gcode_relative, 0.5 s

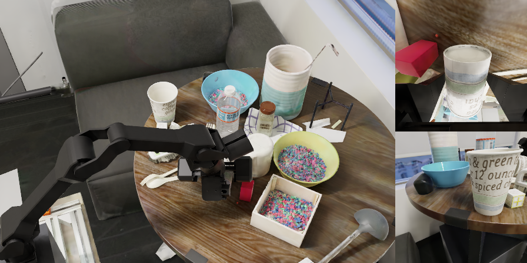R 524 2 36, 32 26 -91, -85 50 -15, 78. Camera 202 -591 989, 26 60 -76, 92 -40 0

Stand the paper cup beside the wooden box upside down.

G91 G1 X0.1 Y0.0 Z-0.2 A-0.1 B0.2 C0.0 S66.8
